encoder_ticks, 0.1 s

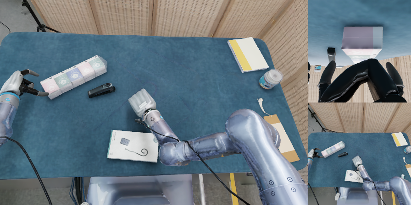R joints 80 -105 7 -79 -12 58 -66, 440 16 41, -8 7 -99, 74 67 -1, 50, tips -28 95 116, -42 138 132, -40 74 83, -54 73 72, -70 70 65. L joints -35 -85 -25 -59 30 34 -2, 518 420 77, 48 -68 -56, 82 58 -1, 91, tips 23 75 130, 34 158 133, 38 77 89, 45 79 65, 59 73 55. Camera 150 17 748, 42 -7 -91, 1 -100 8
2956,858,2130,1148,1908,2712,1300,50,-28,95,116,-42,138,132,-40,74,83,-54,73,72,-70,70,65,1654,1081,1760,1374,2393,2436,2031,91,23,75,130,34,158,133,38,77,89,45,79,65,59,73,55

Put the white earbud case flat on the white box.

2960,869,2134,1130,1915,2727,1297,0,-28,95,116,-42,138,132,-40,74,83,-54,73,72,-70,70,65,1660,1114,1762,1343,2374,2443,2038,98,23,75,130,34,158,133,38,77,89,45,79,65,59,73,55
